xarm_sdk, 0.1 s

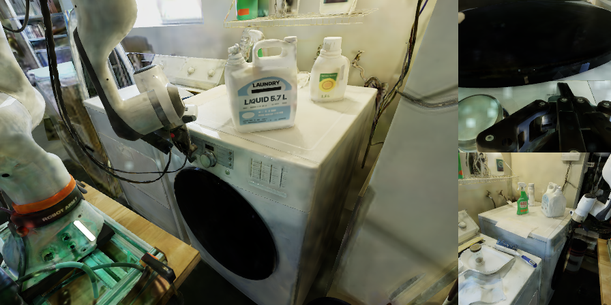R 391 -65 -27, 23 -3 -97, 17 98 1, 0. Camera -62 -591 413, 67 52 -53, 57 -82 -8
arm.set_servo_cartesian([390.9, -65.5, -27.4, 179.5, 13.5, 169.8])
arm.set_gripper_position(3)

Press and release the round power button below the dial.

arm.set_servo_cartesian([363.4, -63.8, -8.3, 179.9, 12.5, 169.5])
arm.set_gripper_position(0)
